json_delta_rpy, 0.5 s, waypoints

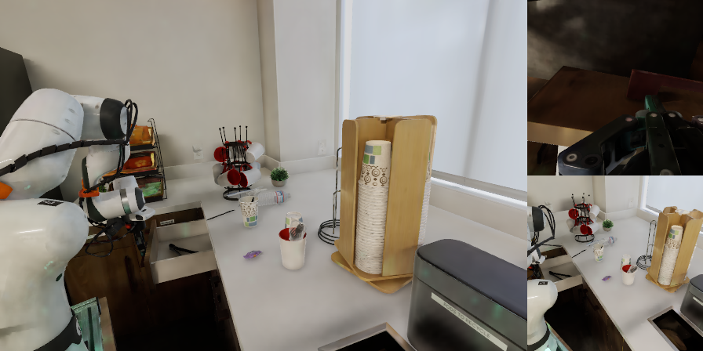R 255 550 -65, 4 -2 -100, 12 99 -1, 0. Camera 135 -560 521, 55 79 -27, 81 -58 -6

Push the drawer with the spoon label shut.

{"arm": {"position": {"x": 3.1, "y": -1.3, "z": -0.2}}}
